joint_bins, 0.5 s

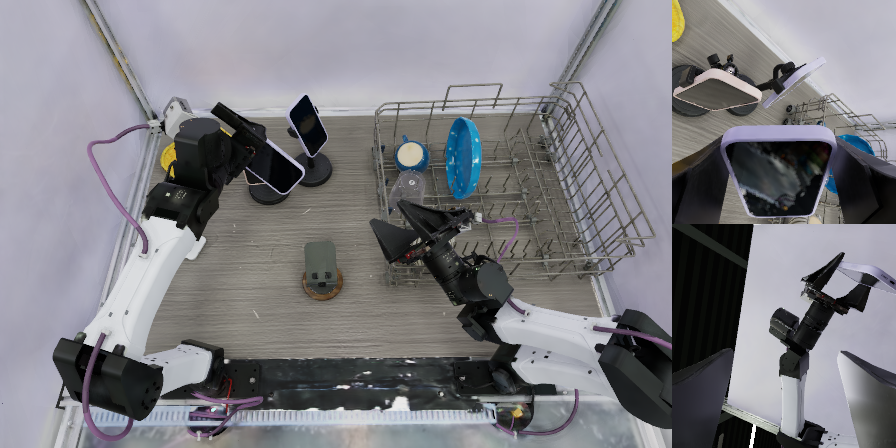R joints 49 60 14 70 11 98, 214 -59 319, 74 55 39, 16 42 -89, 86. L joints -16 70 72 -25 -13 -54, 378 209 323, 93 -3 -38, 26 -67 69, 76. Camera -173 32 968, 50 1 -87, -1 -100 -1

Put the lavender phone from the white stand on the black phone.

148 170 162 131 173 122 255 96 130 125 169 149 112 102
